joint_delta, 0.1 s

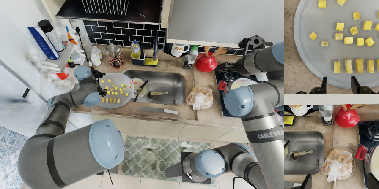R joints -72 -53 -112 -76 81 17, 377 -363 431, 50 1 -87, -1 -100 -2, 88. L joints -64 -75 -140 -46 86 26, 382 322 106, 17 0 -99, 0 -100 0, 42. Camera -99 10 970, 51 3 -86, 7 -100 1

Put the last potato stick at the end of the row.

R500500500500500500501 L496527536414511498540
